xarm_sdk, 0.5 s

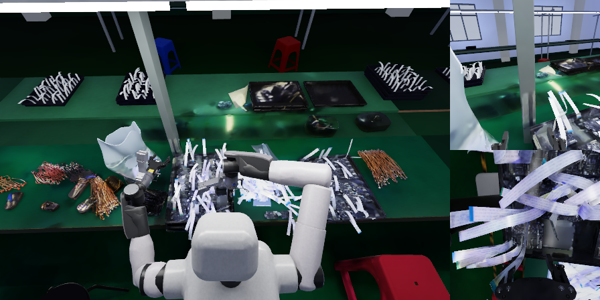R 330 -18 135, -19 0 -98, 98 0 -19, 52. L 572 330 200, 94 -24 -24, -26 -97 -3, 70. Camera -99 20 1077, 63 -2 -78, -3 -100 0
right.set_servo_cartesian([329.9, -18.5, 134.6, -169.3, 0.1, 90.1])
right.set_gripper_position(634)
left.set_servo_cartesian([572.0, 330.4, 200.3, -172.6, -75.7, -22.1])
left.set_gripper_position(850)

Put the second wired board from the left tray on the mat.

right.set_servo_cartesian([329.4, 11.5, 109.5, -169.1, 0.1, 90.2])
right.set_gripper_position(648)
